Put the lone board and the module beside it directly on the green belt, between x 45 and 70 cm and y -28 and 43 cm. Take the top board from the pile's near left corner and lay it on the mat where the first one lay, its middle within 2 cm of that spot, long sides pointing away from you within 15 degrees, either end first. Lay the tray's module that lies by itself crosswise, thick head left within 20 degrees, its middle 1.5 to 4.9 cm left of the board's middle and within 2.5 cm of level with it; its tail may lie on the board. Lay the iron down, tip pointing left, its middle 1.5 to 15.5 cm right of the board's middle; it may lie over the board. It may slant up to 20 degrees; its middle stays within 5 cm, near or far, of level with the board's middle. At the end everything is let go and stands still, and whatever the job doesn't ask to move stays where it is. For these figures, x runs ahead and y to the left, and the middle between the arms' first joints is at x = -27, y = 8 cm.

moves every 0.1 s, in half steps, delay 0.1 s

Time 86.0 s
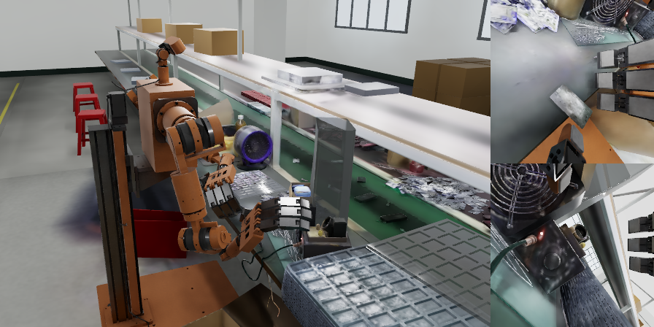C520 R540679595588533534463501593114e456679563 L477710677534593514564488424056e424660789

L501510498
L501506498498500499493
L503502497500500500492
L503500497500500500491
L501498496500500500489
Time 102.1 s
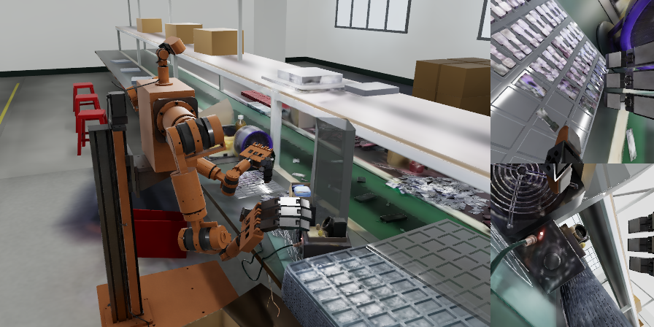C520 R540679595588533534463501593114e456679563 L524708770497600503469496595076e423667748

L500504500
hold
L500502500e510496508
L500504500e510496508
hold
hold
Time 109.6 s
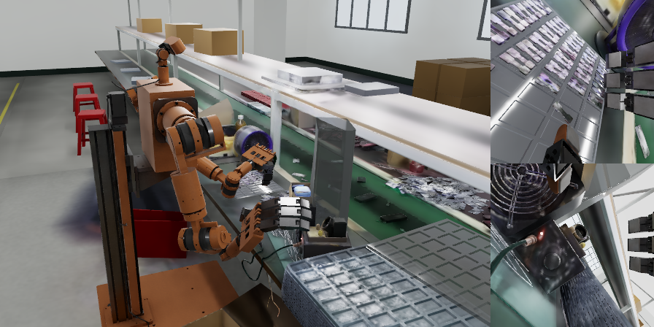C520 R540679595588533534463501593114e456679563 L523708764484598510471486595076e428664746

L513500505500502500500
L507500503
hold
hold
hold
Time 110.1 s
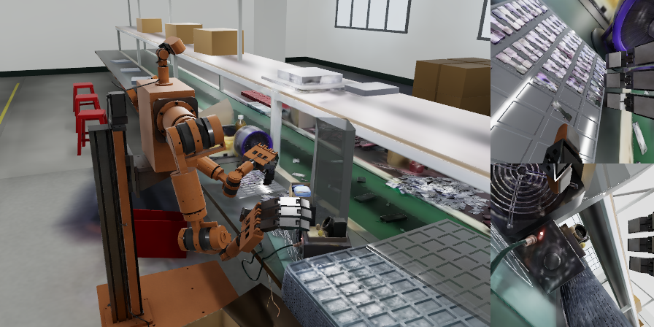C520 R540679595588533534463501593114e456679563 L525708765484598511472485595076e429663747

L500492500
L497484501499500497500
L501490513496500490500
L505498526493498484500
L504502527493496484500
L505504526493496484500
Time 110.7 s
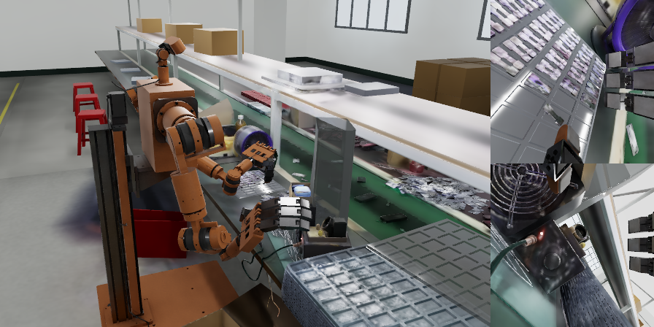C520 R540679595588533534463501593114e456679563 L525706768492599507471491595076e428665750

L503502514497498490500
hold
hold
hold
L501502498
hold
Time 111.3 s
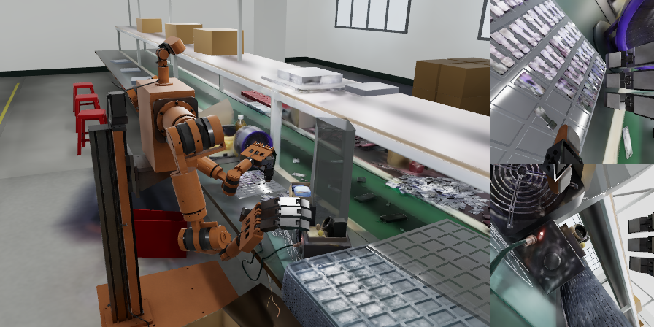C520 R540679595588533534463501593114e456679563 L526707771497600505469495595076e427665752

L501502498
hold
L499502497
L501502498
L500502500
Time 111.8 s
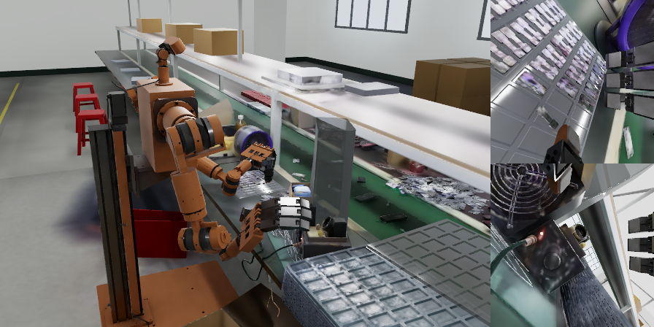C520 R540679595588533534463501593114e456679563 L526708770497600504469495595076e427665751

L500504500
hold
hold
L500504500
L500504500
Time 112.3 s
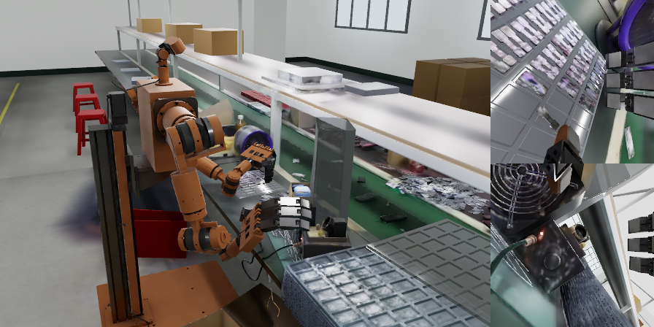C520 R540679595588533534463501593114e456679563 L526708771497600505469495595076e427665751

L500502500
L500504500
hold
L500500500
hold
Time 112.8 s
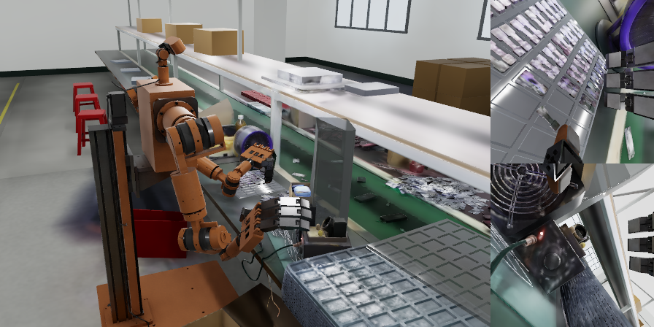C520 R540679595588533534463501593114e456679563 L526708771498600505469495595076e427665751

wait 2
L498500499
L496500500
L496500500
L494500498
L492500499
L492500499
L492500499
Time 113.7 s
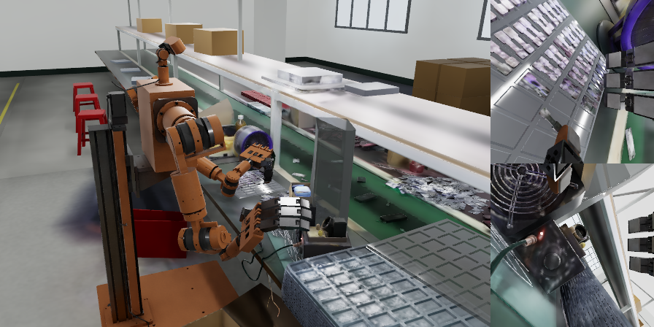C520 R540679595588533534463501593114e456679563 L524708770498600504468496595076e426666751

L494498500
L494496500
L494494498
L495494496
L495494496
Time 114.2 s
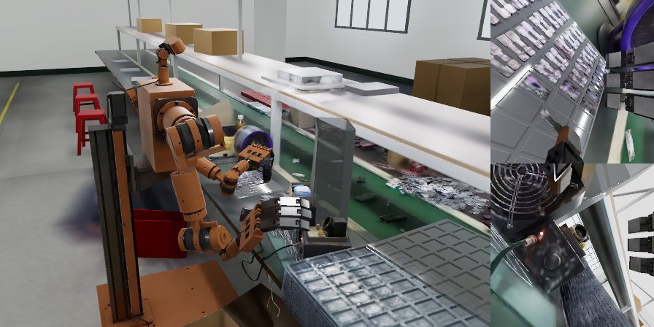C520 R540679595588533534463501593114e456679563 L523707770498600504468496595076e425667752

L497496492
L498498488500502500500
L496500488501504503500
L497500486
L499504491
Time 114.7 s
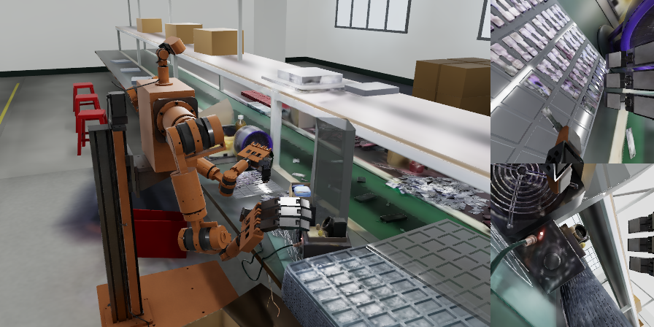C520 R540679595588533534463501593114e456679563 L522707768497600504470495595076e424667752

L499508497e503498508
L502504501e507496509
L507498503
L508494501
L504488500
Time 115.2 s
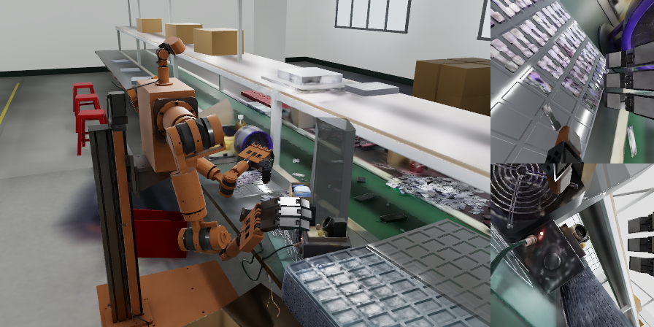C520 R540679595588533534463501593114e456679563 L523707767497600505470494595076e425666752

L503492499
hold
hold
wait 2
L496498494502500505500
L490496487504500510500
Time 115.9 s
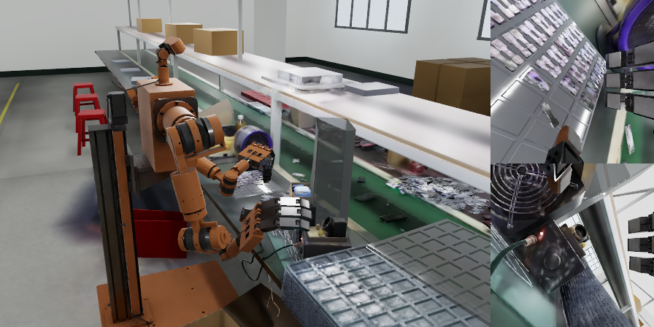C520 R540679595588533534463501593114e456679563 L523706767496600505470494595076e426666751

L488496482506500513500
L487500480507498516500
L490502481506498513500
L492502484504498510500
L495502491504500506500
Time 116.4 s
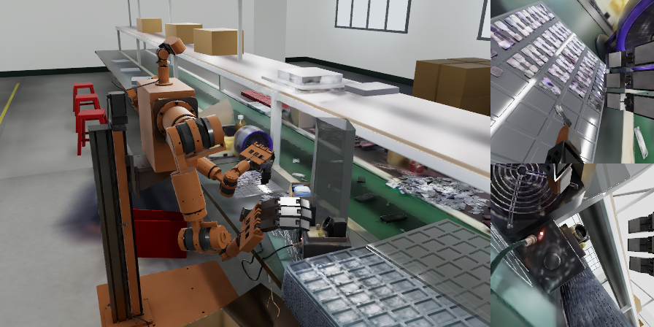C520 R540679595588533534463501593114e456679563 L520707763483598510470485594076e427664747

hold
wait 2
L502500501
L502502501
L502502501
L504502501
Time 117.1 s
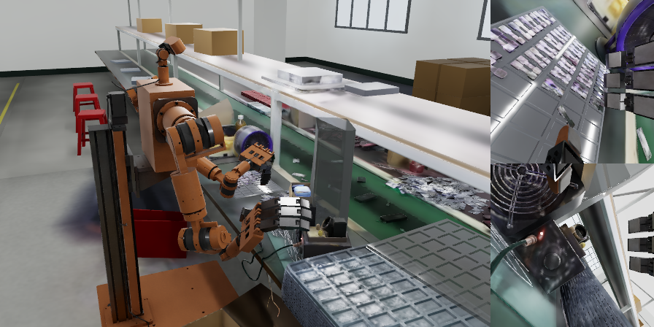C520 R540679595588533534463501593114e456679563 L519707762481598512471483594076e428664746

L504504501
hold
L500502500
L500502500
L500504500
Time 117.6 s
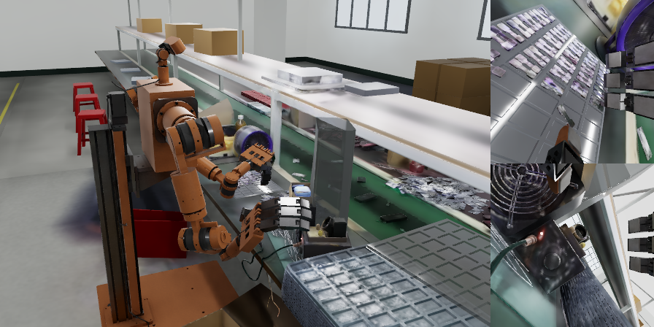C520 R540679595588533534463501593114e456679563 L520707762481598512471483594076e428664746

hold
L500504500
hold
L500504500
L500500500
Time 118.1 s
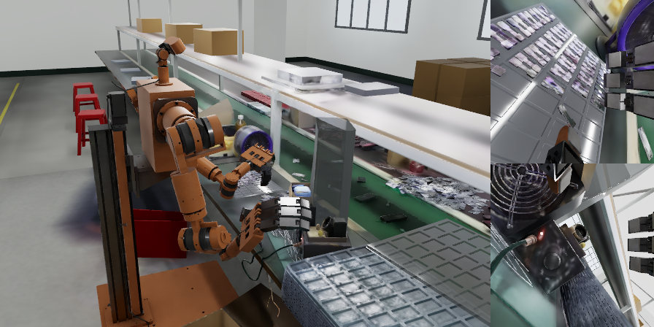C520 R540679595588533534463501593114e456679563 L520708762481598512471483594076e428664746

L500500500
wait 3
L504500501
L506502502
L507502503
L509500504
